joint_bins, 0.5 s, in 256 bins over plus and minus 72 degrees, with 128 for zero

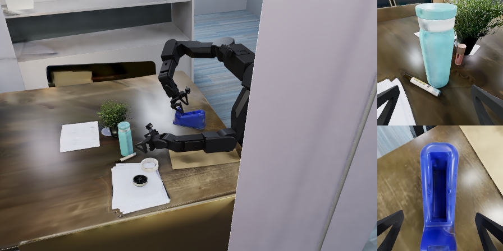R joints -75 46 98 -103 -8 72 -14, 274 -172 122, -46 35 -82, 60 80 0, 99. L joints 33 -10 -12 63 17 -38 -23, 609 75 120, 67 -67 -31, -71 -71 -1, 99. Camera 879 1541 1228, -29 -77 -56, -94 35 0

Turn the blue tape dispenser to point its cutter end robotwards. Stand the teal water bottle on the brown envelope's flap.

135 124 132 127 127 120 136 254 140 137 123 109 121 133 136 254
